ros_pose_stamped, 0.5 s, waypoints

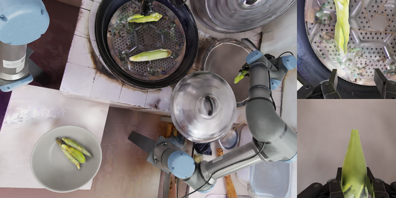R 723 -654 57, 3 0 -100, -21 -98 0, 35. L 514 96 203, 0 0 -100, -69 -72 0, 58. Camera -23 27 1030, 22 -23 -95, 52 -79 31
right_pose: {position: {x: 0.7233, y: -0.6541, z: 0.0566}, orientation: {x: 0.994, y: -0.106, z: 0.013, w: 0.001}}
right_gripper: {position: 0.0354}
left_pose: {position: {x: 0.5142, y: 0.0959, z: 0.2026}, orientation: {x: 0.928, y: -0.372, z: -0.001, w: 0.000}}
left_gripper: {position: 0.0582}

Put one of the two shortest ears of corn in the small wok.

right_pose: {position: {x: 0.7225, y: -0.6543, z: -0.0347}, orientation: {x: 0.994, y: -0.107, z: 0.012, w: 0.000}}
right_gripper: {position: 0.0000}
left_pose: {position: {x: 0.5142, y: 0.0962, z: 0.2035}, orientation: {x: 0.928, y: -0.372, z: 0.002, w: 0.000}}
left_gripper: {position: 0.0576}
